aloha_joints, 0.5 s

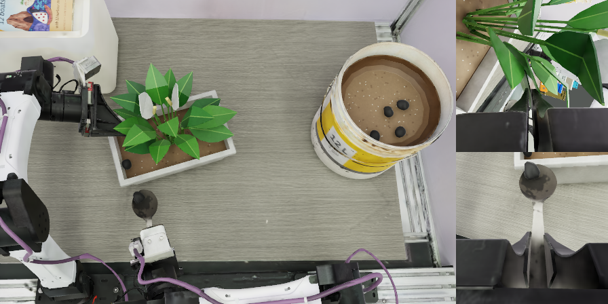R joints 96 106 89 -49 62 67, 91 116 188, 86 29 -43, 29 -96 -6, 15. L joints 6 107 92 -77 69 7, 327 184 228, 8 -93 -37, -4 -37 93, 0. Camera 3 0 1054, 31 -4 -95, -1 -100 4
[0.111, 1.871, 1.612, -1.352, 1.196, 0.126, 0.00, 1.673, 1.856, 1.560, -0.856, 1.084, 1.166, 0.17]

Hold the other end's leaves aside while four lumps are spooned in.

[0.111, 1.871, 1.612, -1.352, 1.196, 0.126, 0.00, 1.493, 2.099, 1.965, -1.019, 0.952, 0.968, 0.00]
